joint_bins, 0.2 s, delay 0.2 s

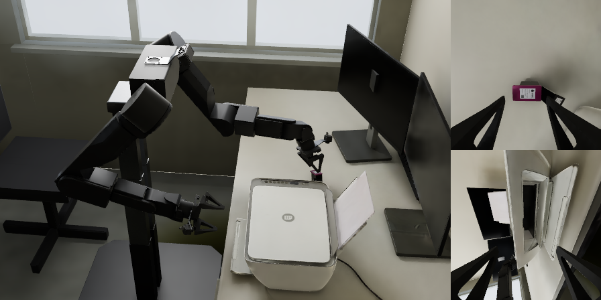R joints 43 3 -2 -115 -94 4 -1, 330 -225 129, 97 -3 -24, -24 0 -97, 98. L joints 34 -7 -18 59 33 32 -65, 681 187 65, 35 -14 -93, 36 -89 27, 70. Torso joints 20. Base. Camera 470 -1539 1310, -7 82 -56, 100 9 0

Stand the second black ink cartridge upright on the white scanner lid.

128 128 128 128 128 128 128 254 130 128 129 119 130 124 134 180 128 128 128 128
